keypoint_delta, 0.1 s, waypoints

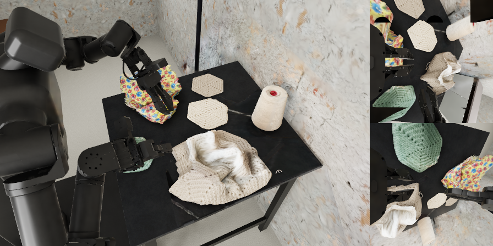R -75 867 606, 42 73 54, 83 -55 9, 31. L -69 831 784, 49 79 -37, -54 -5 -84, 21. Camera 924, 0 76 65, 100 0 0

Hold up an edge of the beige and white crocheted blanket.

R519525512503498501496503499 L500500499502500505497499498
